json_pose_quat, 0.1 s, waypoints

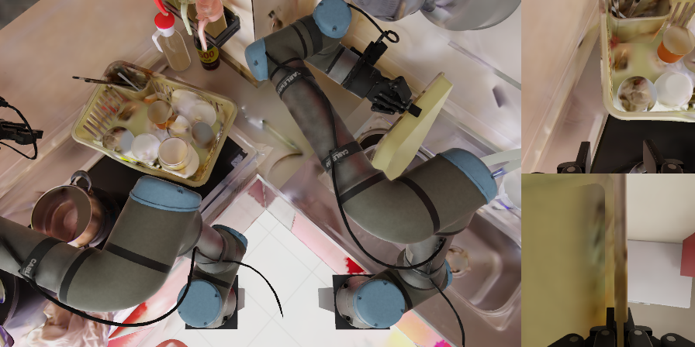R 426 -294 439, -52 -84 -18, -3 -19 98, 8. L 425 658 375, 39 -16 -91, -38 -93 0, 49. Camera 32 32 1218, 30 4 -95, 0 -100 -4
{"right": {"position": [0.426, -0.294, 0.439], "rotation": [0.610, 0.745, -0.182, -0.199], "gripper": 0.008}, "left": {"position": [0.425, 0.658, 0.375], "rotation": [0.040, 0.959, -0.187, 0.210], "gripper": 0.049}}

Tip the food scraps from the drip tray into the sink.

{"right": {"position": [0.430, -0.288, 0.439], "rotation": [0.556, 0.785, -0.217, -0.166], "gripper": 0.000}, "left": {"position": [0.425, 0.657, 0.375], "rotation": [0.040, 0.958, -0.189, 0.210], "gripper": 0.048}}
